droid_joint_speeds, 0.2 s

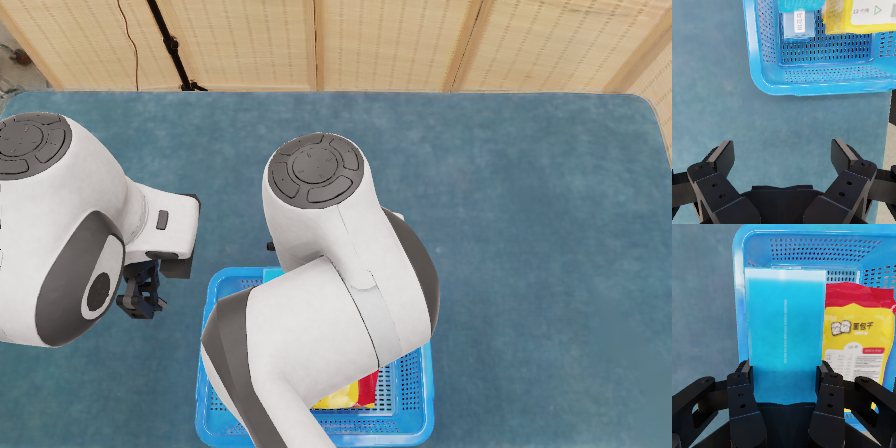R joints 7 -6 28 -137 4 130 71, 390 31 232, -1 0 -100, -99 -12 1, 46. L joints -3 -20 4 -153 2 133 40, 395 252 222, 0 1 -100, -100 -7 0, 85. Camera 230 0 860, 38 4 -93, 10 -99 0

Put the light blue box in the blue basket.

[0.00, 0.29, 0.01, -0.13, -0.16, 0.39, 0.12, 0.92, 0.00, 0.00, 0.00, 0.00, 0.00, 0.00, 0.00, 0.00]
